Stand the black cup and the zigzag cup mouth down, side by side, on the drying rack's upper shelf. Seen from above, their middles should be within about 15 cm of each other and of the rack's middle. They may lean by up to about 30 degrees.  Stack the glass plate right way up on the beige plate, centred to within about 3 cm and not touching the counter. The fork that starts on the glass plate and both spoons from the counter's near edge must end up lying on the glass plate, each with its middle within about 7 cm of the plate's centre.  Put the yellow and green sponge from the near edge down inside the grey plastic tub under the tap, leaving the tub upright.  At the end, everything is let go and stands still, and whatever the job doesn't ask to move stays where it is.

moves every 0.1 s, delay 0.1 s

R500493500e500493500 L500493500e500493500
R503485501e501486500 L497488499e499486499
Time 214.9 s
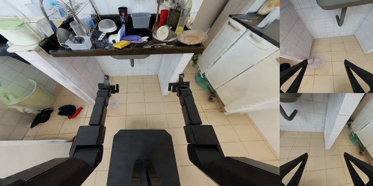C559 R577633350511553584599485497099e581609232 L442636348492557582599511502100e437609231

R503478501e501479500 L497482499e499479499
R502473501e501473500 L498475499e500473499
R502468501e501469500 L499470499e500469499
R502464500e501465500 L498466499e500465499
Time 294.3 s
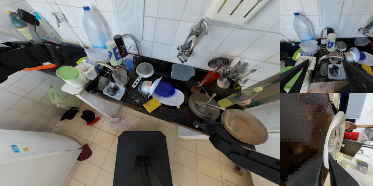C560 R612638281526555579517417552011e641554217 L427552335535542584592500461091e366516234

R501490504503499499491
R500493502502499499493
R500494501501499499494
R500496500500499500495
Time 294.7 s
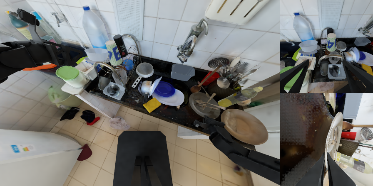C560 R612637283526552581517415550006e641554217 L427552335535542584592500461091e366516234

R500496500
R500494499502499499495
R499491498504500499495
R497487494507500498495
R494483490510500498496
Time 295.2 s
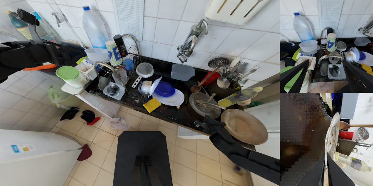C560 R612634282527548584515412545005e641554216 L427552335535542584592500461091e366516234

R491483487510500499496
R489484485509501500496
R485488476505501501496
R481490469
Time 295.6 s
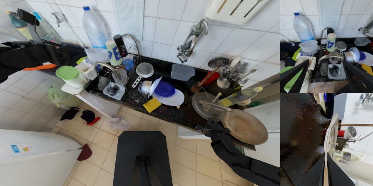C560 R611629276529536589510407535005e640554212 L427552335535542584592500461091e366516234

R479491467501499503496
R480490468501499504496
R490492471501501503496
R497493474501502503496
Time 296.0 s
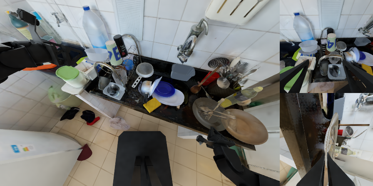C560 R606626262529536589510407534005e640553206 L427552335535542584592500461091e366516234

R511494481501503502496
R521495486501504501496
R534497489500504499496
R542497492500503498496
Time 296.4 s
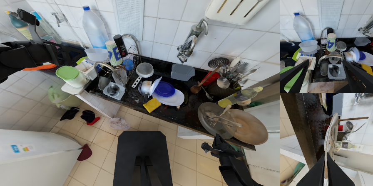C560 R610625254533537587517407533005e640551204 L427552335535542584592500461091e366516234

R545496494500502497496
R542497494500502497496
R542498493500501498496
R542499492499501498496
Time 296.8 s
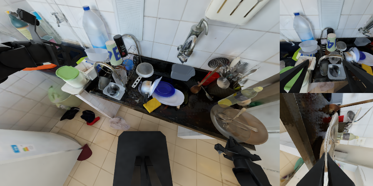C560 R627624251539535585519407530005e642546207 L427552335535542584592500461091e366516234

R541499493499500496496
R539499495499500497496e503491504
R533500497498499495496e502492500
R529499499499498493496
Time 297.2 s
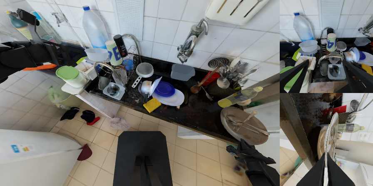C560 R641626247541537583519407532005e644544209 L427552335535542584592500461091e366516234

R524498505500498493496
R522497506500499493496
R514496507502499496496
R511495507502499497496
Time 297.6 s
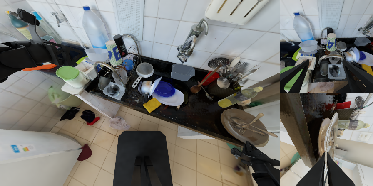C560 R648628246542538583513407536005e644543208 L427552335535542584592500461091e366516234

R508495507
R506495506e500497497
R505495507e500497497
R505494503
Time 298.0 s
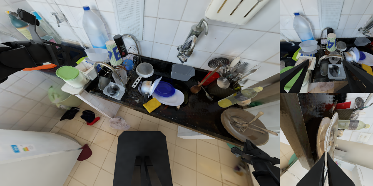C560 R649628248541536584510407535005e644543208 L427552335535542584592500461091e366516234

R503497499
R502498499
R501498500
R501498500
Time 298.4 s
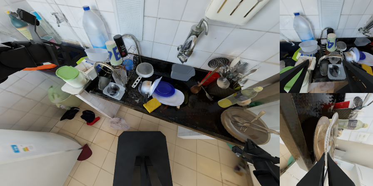C560 R650627248542535584510407534005e644542208 L427552335535542584592500461091e366516234

R501498500
hold
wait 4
R501502500499500499496
R501504499498500498496
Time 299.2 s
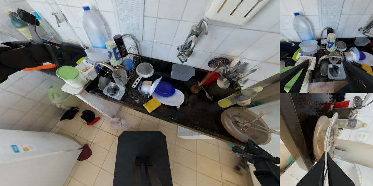C560 R651627248542535584510407534005e644542208 L427552335535542584592500461091e366516234

R502509498497500495496
R502513497496500494496
R502511499498501495496
R501507502500500497496
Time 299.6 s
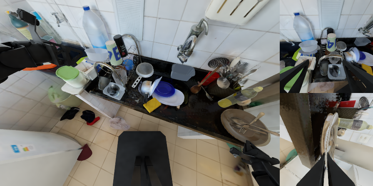C560 R651631246544537582503408540005e643544207 L427552335535542584592500461091e366516234

R501505503500500498496
R500504501
R500503500
R499503500
